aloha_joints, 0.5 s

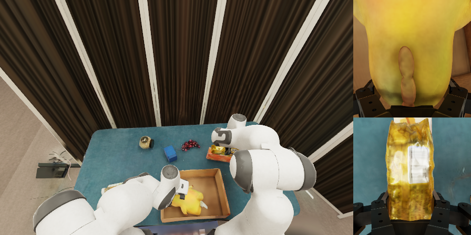R joints 9 9 -15 -137 3 145 46, 499 -311 121, -1 -1 -100, -99 17 0, 47. L joints -25 -18 -23 -174 -16 155 23, 216 52 93, -1 2 -100, -98 17 1, 71. Camera -75 12 1107, 66 1 -75, 0 -100 -1
[-0.438, -0.318, -0.409, -3.039, -0.279, 2.710, 0.393, 0.84, 0.151, 0.153, -0.266, -2.385, 0.055, 2.531, 0.801, 0.55]

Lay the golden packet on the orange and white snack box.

[-0.414, -0.167, -0.404, -3.028, -0.240, 2.868, 0.416, 0.38, 0.151, 0.153, -0.266, -2.385, 0.055, 2.531, 0.797, 0.55]
